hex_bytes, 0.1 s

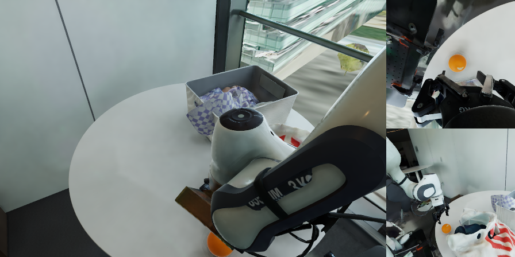R 75 589 329, 0 100 2, -73 -1 69, 88. Camera 706, 0 64 77, 100 0 0

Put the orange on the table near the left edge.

7FE7FF861800800800000
